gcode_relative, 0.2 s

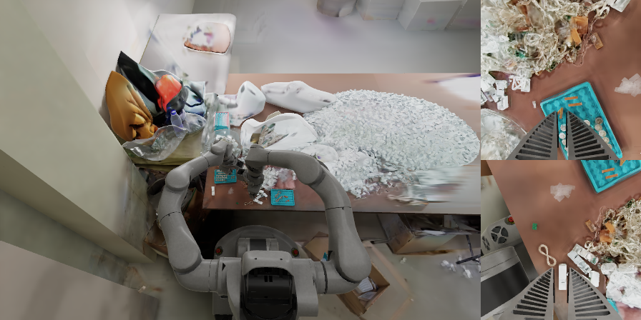R 482 23 57, -1 1 -100, 92 -40 -1, 21. L 654 163 28, 21 -2 -98, -90 38 -20, 13. Camera -131 50 1296, 57 3 -82, 2 -100 -3

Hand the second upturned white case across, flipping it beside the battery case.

T1 G91 G1 X-0.1 Y-1.9 Z-1.0 A-0.2 B0.0 C0.1 S21.1
T2 G91 G1 X0.0 Y0.0 Z0.0 A0.0 B0.0 C0.0 S13.4
